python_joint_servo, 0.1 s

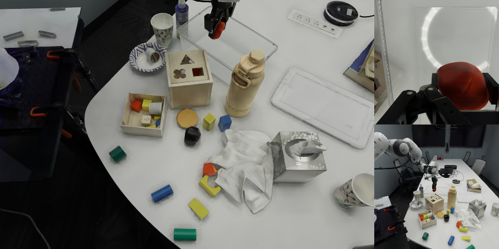R joints 19 59 -2 -77 2 134 62, 681 216 124, -4 -2 -100, 72 69 -4, 59. Camera 538 -476 745, 2 45 -89, 100 -5 0
arm.servo_j([0.334, 1.022, -0.036, -1.352, 0.030, 2.336, 1.080])
arm.gripper.move(0.059)

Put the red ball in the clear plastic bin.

arm.servo_j([0.325, 1.147, -0.028, -1.255, 0.036, 2.403, 1.073])
arm.gripper.move(0.019)
